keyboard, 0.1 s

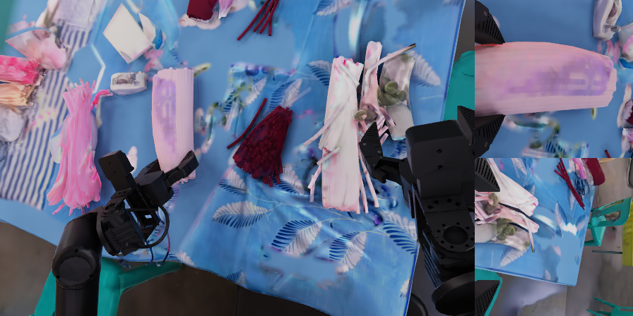R 47 565 179, -7 59 81, 100 1 8, 108. L -463 687 182, -8 77 63, 99 0 13, 85. Camera 720, -39 89 22, 92 40 0

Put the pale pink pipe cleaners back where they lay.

L> f3 x41
